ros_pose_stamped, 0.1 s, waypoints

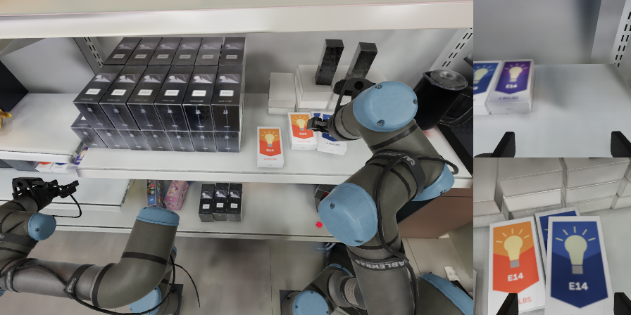R 403 -308 718, 61 -11 -78, -18 -98 -1, 87. L 376 676 424, 85 0 -53, 0 -100 1, 88. Camera -57 -76 1187, 60 6 -80, 5 -100 -3
right_pose: {position: {x: 0.4030, y: -0.3085, z: 0.7177}, orientation: {x: 0.940, y: -0.087, z: 0.328, w: 0.027}}
right_gripper: {position: 0.0874}
left_pose: {position: {x: 0.3756, y: 0.6758, z: 0.4238}, orientation: {x: 0.875, y: 0.000, z: 0.484, w: 0.003}}
left_gripper: {position: 0.0876}

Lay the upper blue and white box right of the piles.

right_pose: {position: {x: 0.4198, y: -0.3318, z: 0.7017}, orientation: {x: 0.941, y: -0.094, z: 0.324, w: 0.030}}
right_gripper: {position: 0.0876}
